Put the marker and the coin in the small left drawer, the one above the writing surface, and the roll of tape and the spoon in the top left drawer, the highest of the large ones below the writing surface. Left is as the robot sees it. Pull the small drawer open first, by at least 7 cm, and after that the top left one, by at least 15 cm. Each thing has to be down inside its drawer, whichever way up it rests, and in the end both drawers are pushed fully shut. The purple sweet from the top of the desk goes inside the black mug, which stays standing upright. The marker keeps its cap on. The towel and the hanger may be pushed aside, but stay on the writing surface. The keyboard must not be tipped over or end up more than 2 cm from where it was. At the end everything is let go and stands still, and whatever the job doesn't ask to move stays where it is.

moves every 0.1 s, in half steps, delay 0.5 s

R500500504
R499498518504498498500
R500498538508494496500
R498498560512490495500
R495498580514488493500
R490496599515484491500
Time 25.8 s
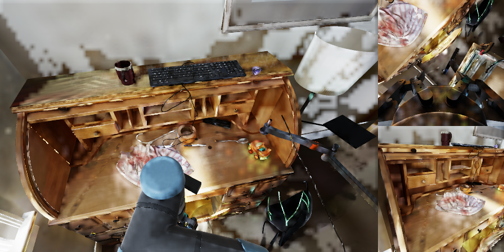C547 R488644287499600502586501449085

R483496613519482489500
R474498628523480491500
R462500639527480490500
R451502647527478488500
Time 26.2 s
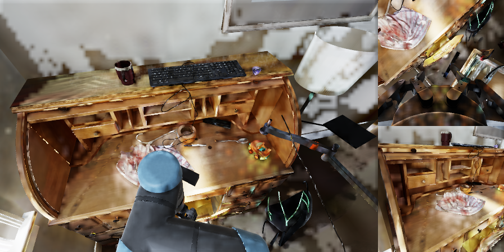C547 R487643295502600507588502453085

R437504650529478488500
R423508653531476488500
R409514650533476490500
R395518645536476492500
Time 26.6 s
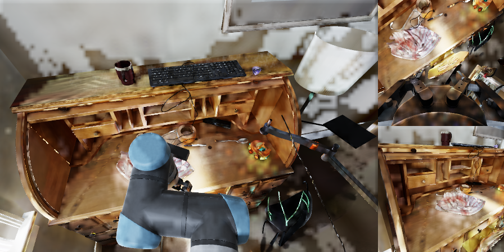C547 R483642320506597524594502465085

R382522635536476492500
R371526622536476494500
R362534609536478494500
R355538591536480496500
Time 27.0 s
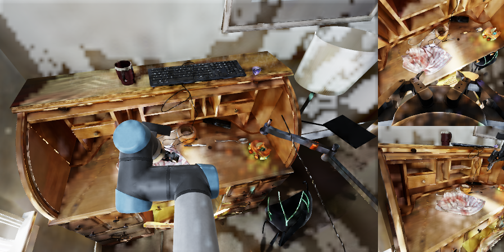C547 R472642345509591541597501477085

R352542575536480498500
R353546557534480500500
R356548541532482500500
R363550524530484500500
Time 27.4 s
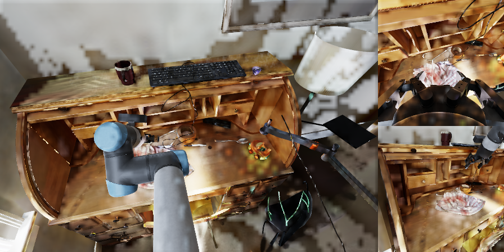C547 R450646369505578562600500492085

R370550512528486502500
R382552499526486502500
R395550490522488503500
R411546483520490503500
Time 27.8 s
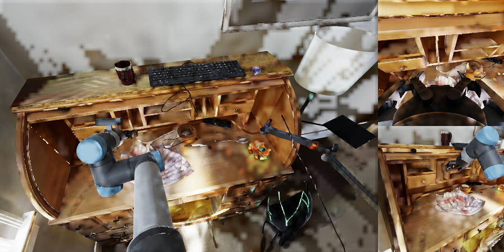C547 R424652383496561579600500505085

R425540483516492503500
R439536482512492503500
R457528487508494502500
R473520490506496502500
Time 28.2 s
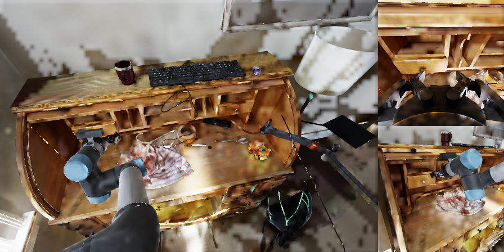C547 R401660385488546588599500514085

R488512495
R496508496
R500508500
R500508500
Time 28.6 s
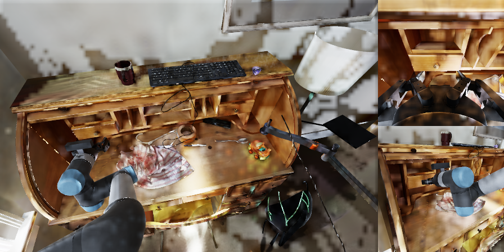C547 R387667382481535592598500520085

R500508500
R500506498
R500506498
R500504498
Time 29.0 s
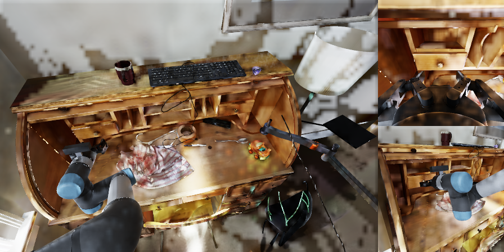C547 R385667381481533592598500520085

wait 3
R497502512498500500478
R493502524498500500478
R492502533500500500480
R495502522500500500495
R497502524500502500479
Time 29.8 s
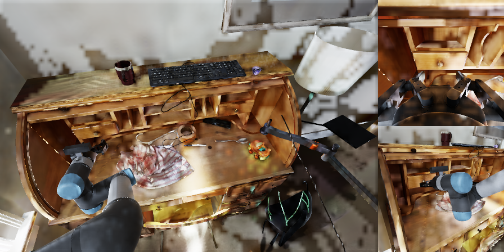C547 R385668381481534592598500520085

R496502528500502500478
R494502536500500500479
R498502526500500500491
R499502520
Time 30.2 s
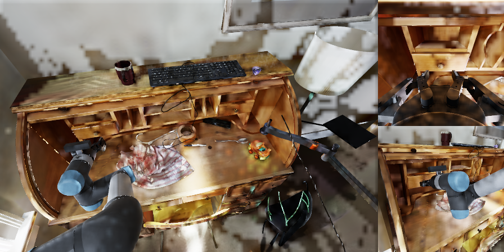C547 R384668385481534592598500521063

R501504518
R499504520
R499506520
R499504518500500500495
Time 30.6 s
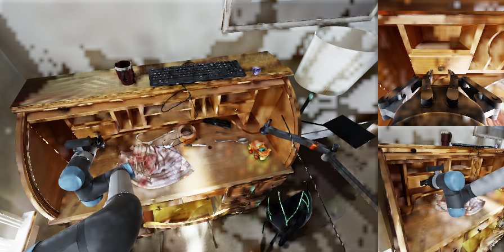C547 R383669389481534592598500520042

R499504516500500500495
R501502512500500500491
R501502510
R502502508500500500491
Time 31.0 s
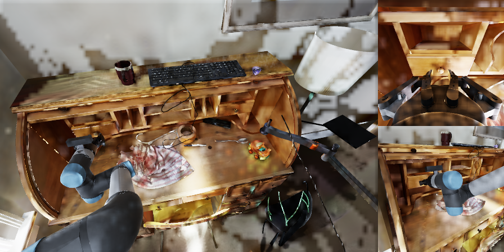C547 R382670392481534592598500520042

R502500508500500500495
R502500506500500500492
R502500504
R502500502500500500494
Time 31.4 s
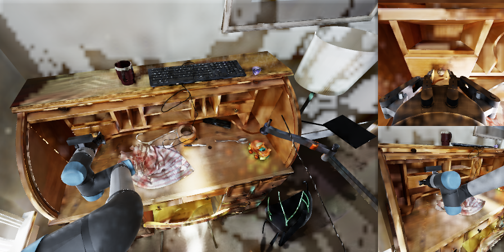C547 R382670394481534592598500520035

hold
R502498502500500500494
hold
R500498500500500500492
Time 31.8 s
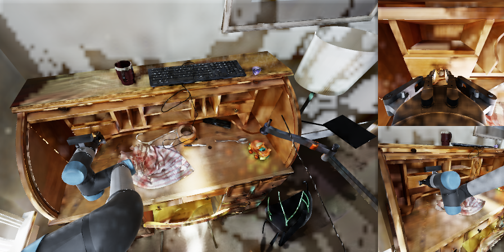C547 R381671395481534592598500520026

R504496496500500500493
R502496500500500500480
R504496496500500502480
R503496488500502500480
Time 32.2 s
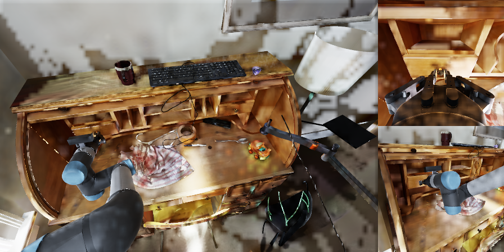C547 R382671395481534592598500520020

R507496476
R510496467
R507496478
R507496478
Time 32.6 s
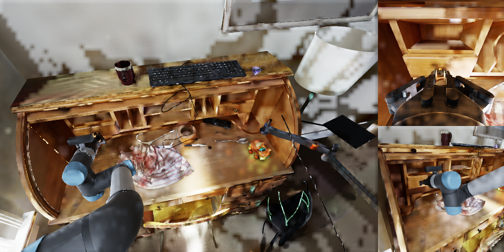C547 R382671394481535592598500521020

R506496474
R510496465
R507496478
R507496478
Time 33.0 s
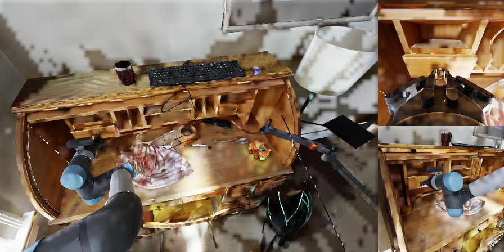C547 R383671390481535592598500520020

R506496474
R510496465
R507496478
R507496478
